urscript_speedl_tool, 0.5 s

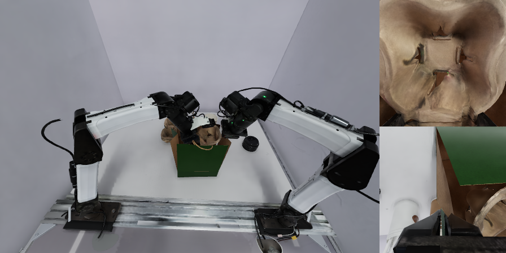R 176 444 428, -15 92 36, -99 -14 -5, 4. L 45 459 423, 51 85 13, 13 7 -99, 70. Camera 696, 2 67 74, 100 -3 0

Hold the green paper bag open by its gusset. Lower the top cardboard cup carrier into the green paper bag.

speedl(in_tool([0.000, 0.001, 0.000, 0.00, 0.00, 0.00]), a=5) # right
rq_move(248) # right
speedl(in_tool([-0.001, 0.001, 0.000, 0.00, -0.01, 0.00]), a=5) # left
rq_move(73) # left
